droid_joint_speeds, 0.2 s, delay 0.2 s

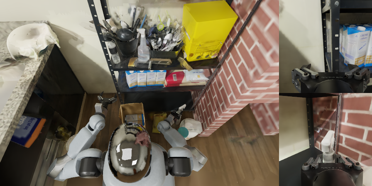R joints -56 59 -13 80 49 15 70, 525 -413 204, 67 -67 -32, -70 -71 2, 33. L joints 66 -42 -18 -133 -57 31 -35, 536 208 524, 96 -14 -26, -15 -99 -1, 102. Camera -103 -37 1483, 54 1 -84, -1 -100 -2

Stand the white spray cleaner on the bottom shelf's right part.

[-0.01, -0.06, 0.06, 0.21, 0.03, -0.16, 0.09, 1.00, 0.00, 0.00, 0.00, 0.00, 0.00, 0.00, 0.00, 0.00]
